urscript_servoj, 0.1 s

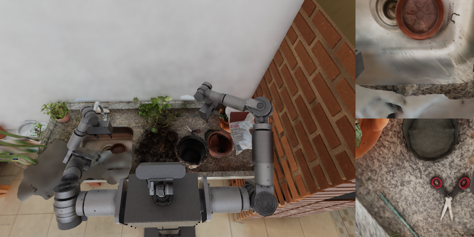R joints 24 86 -30 -67 -63 -87 2, 545 -293 377, -2 -23 -97, -78 61 -13, 80. L joints -130 -70 119 -114 -52 134 -52, 447 410 302, -3 -2 -100, 0 -100 2, 80. Camera -145 -36 1433, 54 -3 -84, -3 -100 2
servoj([0.4200, 1.5061, -0.5211, -1.1684, -1.1025, -1.5240, 0.0421]) # right
rq_move(0) # right
servoj([-2.2770, -1.2224, 2.0720, -1.9942, -0.9069, 2.3475, -0.9160]) # left
rq_move(0) # left

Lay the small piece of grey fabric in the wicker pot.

servoj([0.3331, 1.4756, -0.4458, -1.1714, -1.1587, -1.5421, 0.2311]) # right
